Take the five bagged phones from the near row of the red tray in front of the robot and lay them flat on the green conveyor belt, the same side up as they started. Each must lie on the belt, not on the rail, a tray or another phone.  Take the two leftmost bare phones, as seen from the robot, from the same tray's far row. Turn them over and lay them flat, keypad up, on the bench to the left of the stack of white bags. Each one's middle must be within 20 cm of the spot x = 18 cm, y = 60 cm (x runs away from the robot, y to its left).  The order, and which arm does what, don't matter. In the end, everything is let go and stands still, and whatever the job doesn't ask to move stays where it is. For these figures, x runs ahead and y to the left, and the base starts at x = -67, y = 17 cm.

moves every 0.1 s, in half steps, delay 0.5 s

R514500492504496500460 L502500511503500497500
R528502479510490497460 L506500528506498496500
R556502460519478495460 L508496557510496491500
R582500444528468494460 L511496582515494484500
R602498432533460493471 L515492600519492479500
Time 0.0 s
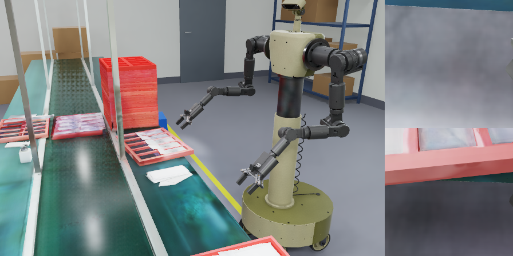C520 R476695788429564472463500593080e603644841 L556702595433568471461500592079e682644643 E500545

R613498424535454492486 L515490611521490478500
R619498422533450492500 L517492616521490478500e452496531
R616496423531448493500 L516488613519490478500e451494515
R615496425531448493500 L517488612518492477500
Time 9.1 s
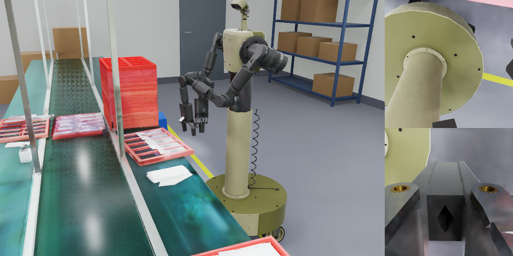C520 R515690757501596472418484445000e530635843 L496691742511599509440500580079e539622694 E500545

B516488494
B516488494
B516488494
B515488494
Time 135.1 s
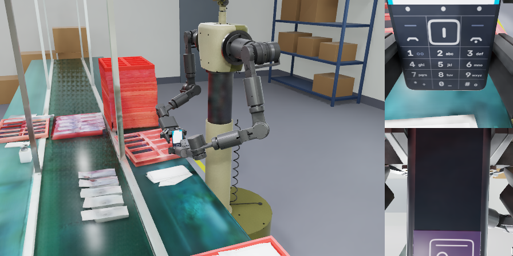C520 R481670666533527410594500534070e505630789 L480679669468528590594500534055e571624585 E500545

R440526542528466565500 L496530373458500487490
R436530537530458564500 L494530373453502488490e486454450
R435528532533452563500 L493528372450502484490e479458457
R434526532534448559500 L493524370448502484490
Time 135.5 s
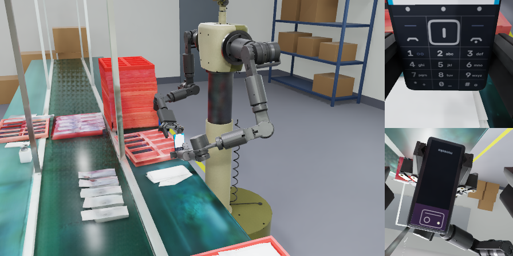C520 R476668677530545416587523544070e501631796 L483679649469537588594499534055e574618576 E500545

R434526532537444556500 L494520368446502485490
R434524532538442548500 L494518368445502482490
R435524532539442539500 L494518368447502483490
R439528529537446532500 L489516369448502484490
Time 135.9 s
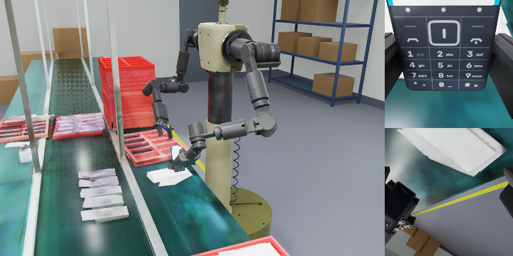C520 R464674685522574437552546572070e483627797 L482686621475566571594499534055e572607563 E500545

R442530526536450525500 L491514370448502484490
R460532517529456519500 L493516372452502485490
R478534509527462514500 L493522376457502485490
R488524504514482507500 L493540406464502487490
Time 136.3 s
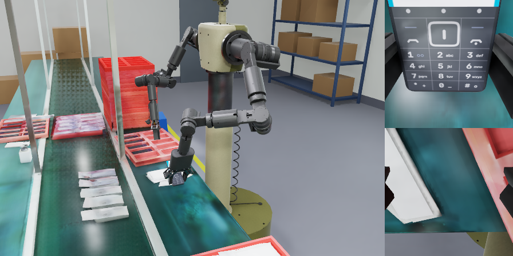C520 R451681693510594468497532595070e465616785 L482691594486591539594500534055e563599556 E500545

R496516501 L494558434467500490490
R500508500 L496558464481500493490
L497552486492502497490
L499538496
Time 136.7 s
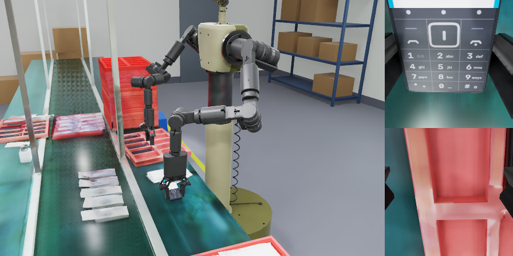C520 R441688698500600495458505591070e458605772 L481695565499600503594500533055e552596556 E500545

L500522500
L499510502
Le502508507
hold
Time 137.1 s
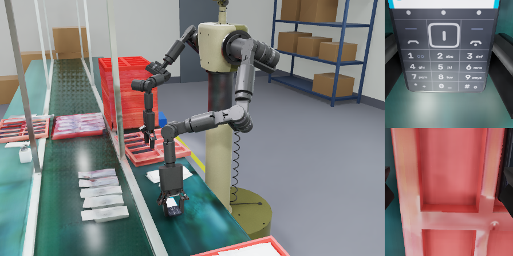C520 R440691698498600499453500588070e458602768 L480706553506599484594500533055e543599562 E500545

hold
hold
hold
L500500500500500500522
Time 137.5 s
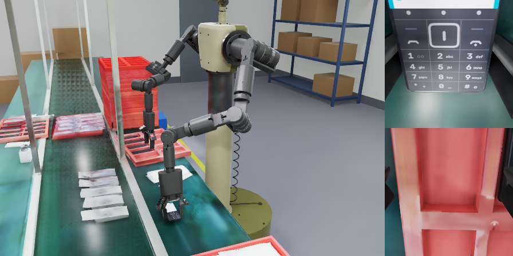C520 R440691698498600499453500588070e458602768 L480711552506598483594500533055e542601564 E500545

L500500500500500500522
L500500500500500500519
L500500500500500500507
hold
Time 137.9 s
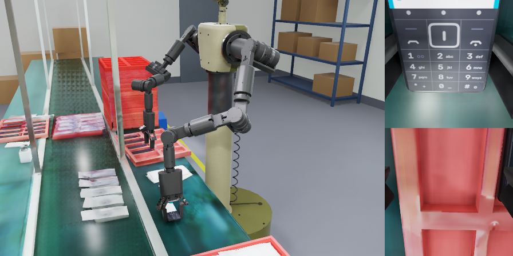C520 R440691698498600499453500588070e458602768 L480711552505598483594501533055e542602565 E500545

hold
hold
L500484500
L500470500
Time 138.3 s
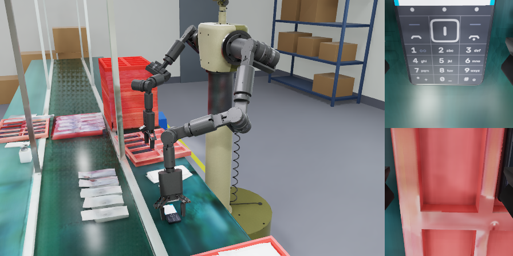C520 R440691698498600499453500588070e458602768 L480711552505598483594501533075e542602565 E500545

L499440504
L499414508
L496426552504498501500
L493444595508498503500
L492472618511500506500
L491492626512500507500
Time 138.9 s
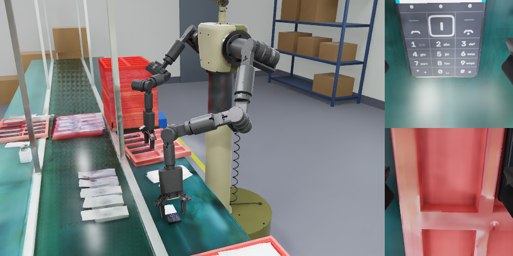C520 R440691698498600499453500588070e458602768 L481706553506598483595500532075e543601563 E500545

L492496629514498507500
L490496628516498508500e502544543
L492498629516498508500e502546547
L491496631518496509500
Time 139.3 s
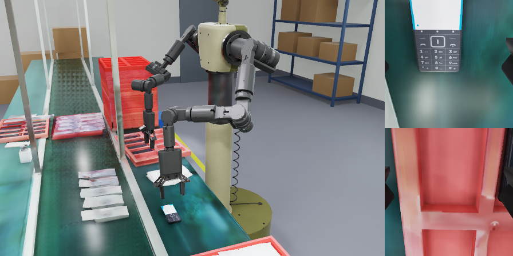C520 R440691698498600499453500588070e458602768 L479692566504599486594501534075e544599562 E500545

L492496629520498509491
L492496629520498509491
L491496631520498509483
L491496631522498510483e513544564
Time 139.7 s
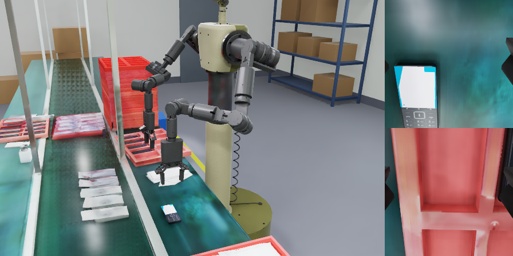C520 R440691698498600499453500588070e458602768 L477691594498600498593503536075e544607569 E500545

L491496631522498510483e517546572
L491496631522496510489
L490494628520496509500
L491494631521498507500
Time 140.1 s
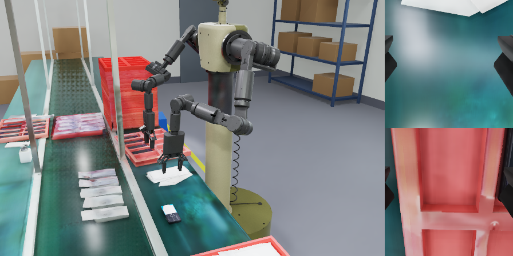C520 R440691698498600499453500588070e458602768 L475690622491599512592504538064e544615579 E500545

L489494630521498507500e518530585
L489494630518496509500e523530595
L493494631519496507500
L493494631517498506500
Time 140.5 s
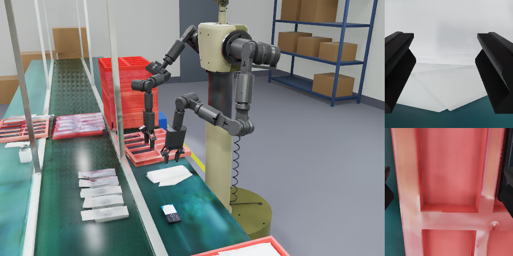C520 R440691698498600499453500588070e458602768 L472689651483595527591504541043e547623593 E500545

L491494626515498505500e512508589
L491494624515498505500e514504592
L493506604511498504500
L495518579
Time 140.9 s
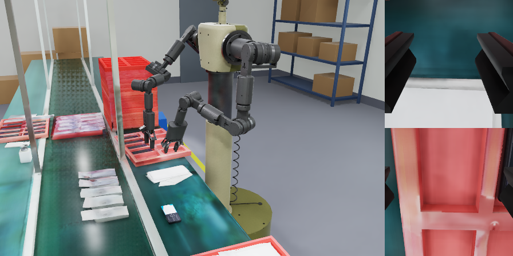C520 R440691698498600499453500588070e458602768 L470688679476588541590504543043e550629610 E500545

L496520545
L498522516
L499514504
hold
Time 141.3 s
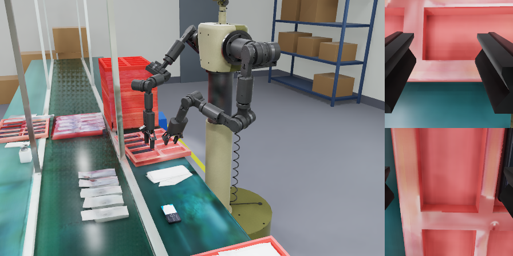C520 R440691698498600499453500588070e458602768 L468687706472582550589503545043e552631627 E500545

hold
hold
B502495500
B503490500
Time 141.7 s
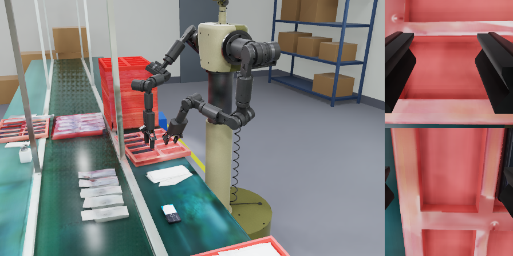C520 R440691698498600499453500588070e458602768 L468692715472582551589503545043e552630633 E500545

B505486500
B506483500
B506483500
B506482500
B506482500
B507482500
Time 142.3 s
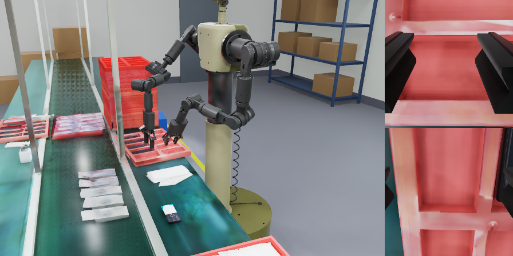C520 R439691699498600499453500588070e458602769 L467692715472582550589503545043e551630634 E500545

B507483500
B507483500
B506483500
B506483500
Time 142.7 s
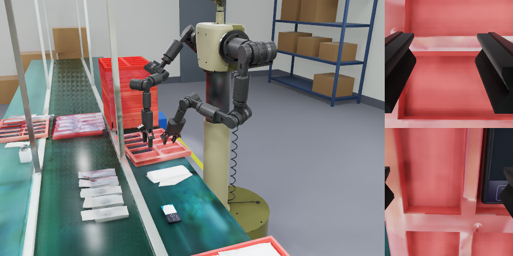C520 R437691703498600499453500588070e455602772 L464692719472582550589503545043e548630637 E500545

B506482500
B507482500
B507482500
B507482500
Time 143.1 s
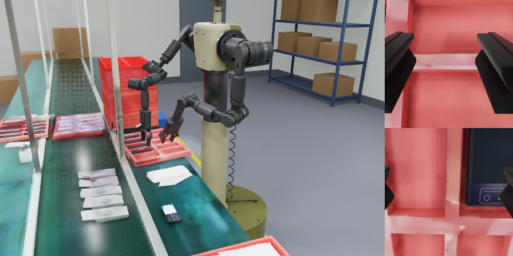C520 R434691707498600499453500588070e452602776 L461692723472582550589503545043e545630641 E500545

B507483500
B506483500
B506483500
B506483500
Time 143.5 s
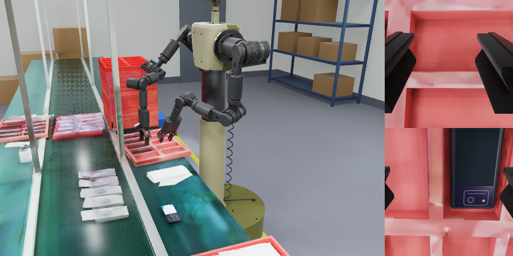C520 R431691710498600499453500588070e449602780 L459692727472582550589503545043e543630645 E500545

B505487500
B504491500
B502495500
hold
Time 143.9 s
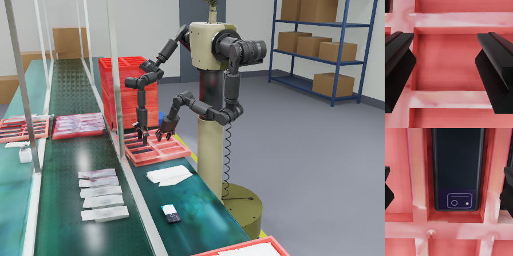C520 R428691714498600499453500588070e446602783 L456692730472582550589503545043e540630649 E500545

hold
hold
hold
R499506497 L495500496501500504491
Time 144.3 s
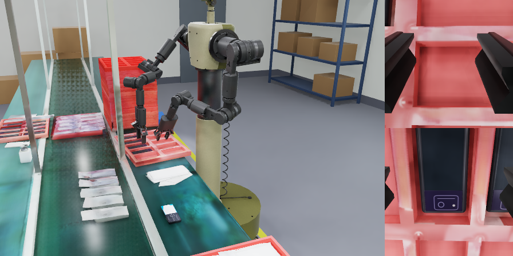C520 R426691717498600499453500588070e444602786 L453692733472582550589503545043e538630651 E500545

R496514494 L490502492499500508491
R493532491 L474504484495502515483
R493546489 L461506478491502520483
R496546492 L456514474487500525483e521504506
R500542494500502500500 L453520470485500529487e528504510
R499530497 L463524478489500524490
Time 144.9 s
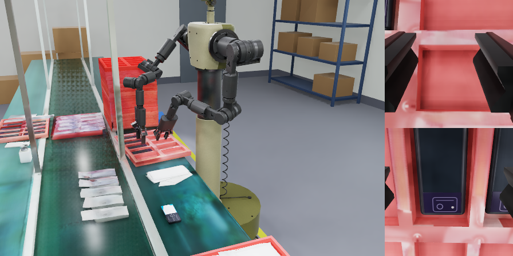C520 R425692717498600499454500589070e444602786 L452692733470581551589504546036e538631651 E500545

R501518498 L472524484491500520492
R500508500 L486518491493500512500
L497512497495500507500
L498516499
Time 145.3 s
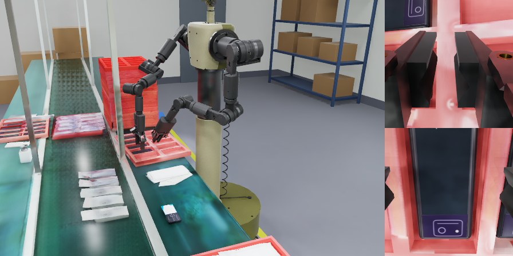C520 R424701715498600499454500589070e447601782 L444694728457578545587523544010e541631651 E500545

L500522500
L500518500e505498510
L498512499e503498510
L496510499
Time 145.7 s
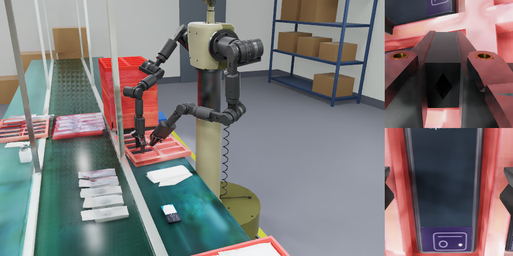C520 R424705715498600499455500589070e448601781 L439698725447575540583537541000e544632652 E500545

L495508496
L495504496
L494502498
L494500498
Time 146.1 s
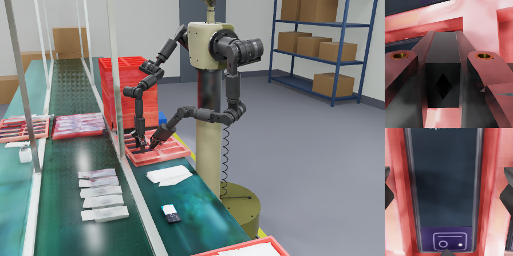C520 R424705715498600499455500589070e448601781 L438702724446575539583538542000e545632653 E500545

L493500495
L499498497
L504496501
L504490501
